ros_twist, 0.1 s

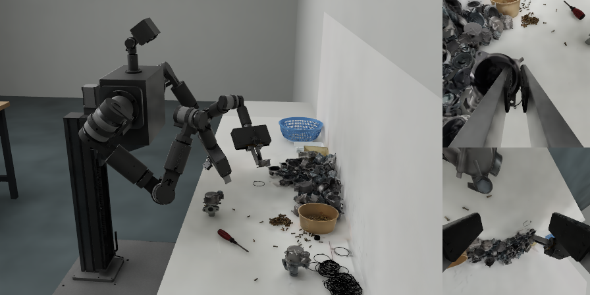R 360 -150 160, 18 53 -83, -51 77 39, 86. L 492 91 112, 33 -65 -69, -89 -45 -1, 9. Camera 527 -1775 853, -10 93 -34, 99 10 0

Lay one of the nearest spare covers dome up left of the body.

right_twist: {linear: {x: 0.028, y: 0.046, z: 0.018}, angular: {x: 0.38, y: 0.11, z: -0.16}}
right_gripper: {position: 0.086}
left_twist: {linear: {x: -0.019, y: -0.024, z: 0.044}, angular: {x: -0.34, y: -0.26, z: -0.24}}
left_gripper: {position: 0.000}
